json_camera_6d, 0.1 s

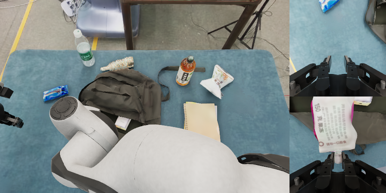R -201 196 742, -2 52 86, 97 22 -11, 16. L -464 93 681, -1 39 92, 97 24 -9, 30. Camera 876, 0 -39 -92
{"right": {"position": [-0.201, 0.196, 0.742], "rotation": [0.242, -0.829, 0.504, 0.970, 0.216, -0.109], "gripper": 0.016}, "left": {"position": [-0.464, 0.093, 0.681], "rotation": [0.255, -0.891, 0.376, 0.967, 0.237, -0.094], "gripper": 0.030}}

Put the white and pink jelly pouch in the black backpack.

{"right": {"position": [-0.215, 0.188, 0.762], "rotation": [0.256, -0.838, 0.483, 0.966, 0.236, -0.102], "gripper": 0.000}, "left": {"position": [-0.464, 0.093, 0.681], "rotation": [0.254, -0.891, 0.375, 0.967, 0.237, -0.093], "gripper": 0.030}}
